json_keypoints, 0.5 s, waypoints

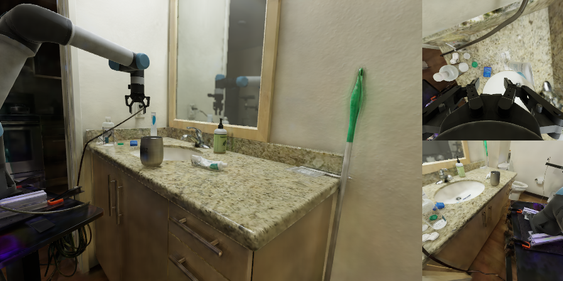R 680 27 193, 0 0 -100, 76 -65 0, 61. Camera -273 -846 222, 91 39 -15, 40 -92 4
{"arm": {"points": [679.4, 27.0, 313.1, 649.0, 53.8, 193.2, 710.2, 1.1, 193.0]}}

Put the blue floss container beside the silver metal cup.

{"arm": {"points": [653.1, 35.5, 180.6, 625.2, 65.1, 60.6, 680.4, 5.9, 60.5]}}
